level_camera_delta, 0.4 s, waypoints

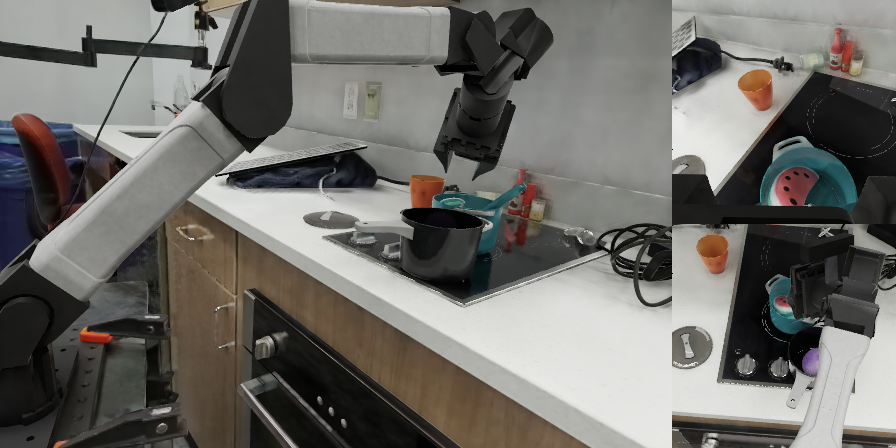R 203 99 691, 21 49 85, 93 17 -32, 40. Camera 234, 2 28 96, 100 -7 0

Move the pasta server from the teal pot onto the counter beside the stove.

R499524509497499504499
